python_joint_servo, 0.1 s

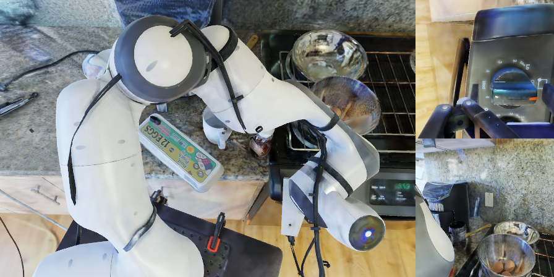R joints -154 -53 106 -142 102 108 -46, 358 -311 -18, 47 16 -87, 83 25 50, 75. Camera 32 -130 798, 43 14 -89, 32 -95 0
arm.servo_j([-2.694, -0.933, 1.856, -2.474, 1.777, 1.880, -0.796])
arm.gripper.move(0.075)

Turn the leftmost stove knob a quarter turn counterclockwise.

arm.servo_j([-2.690, -0.938, 1.846, -2.476, 1.778, 1.872, -0.797])
arm.gripper.move(0.076)
